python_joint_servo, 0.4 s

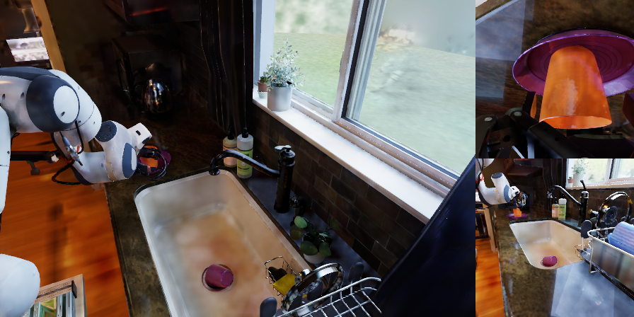R joints 62 37 -5 -116 -11 198 8, 378 653 71, 35 61 -71, -87 49 -1, 89. Camera 286 -447 726, 35 77 -54, 91 -41 0
arm.servo_j([1.077, 0.640, -0.081, -2.025, -0.190, 3.461, 0.147])
arm.gripper.move(0.089)

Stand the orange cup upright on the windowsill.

arm.servo_j([1.033, 0.723, -0.039, -1.904, -0.210, 3.431, 0.155])
arm.gripper.move(0.049)
